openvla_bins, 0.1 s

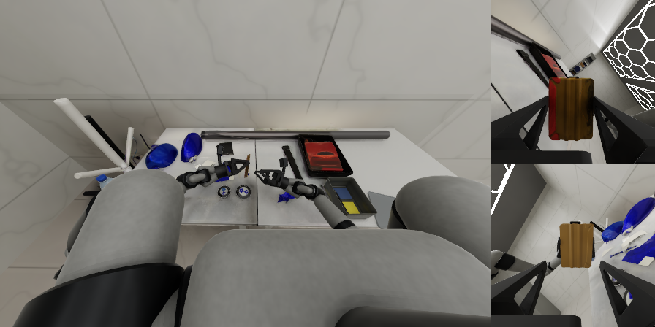R 62 40 614, -91 -40 -12, -18 10 98, 89. L -1 0 614, 94 -29 19, 17 -10 -98, 72. Base. Camera 648, 0 -69 -72

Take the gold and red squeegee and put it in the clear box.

128 127 128 129 128 128 255 128 128 128 128 128 128 174 128 128 128
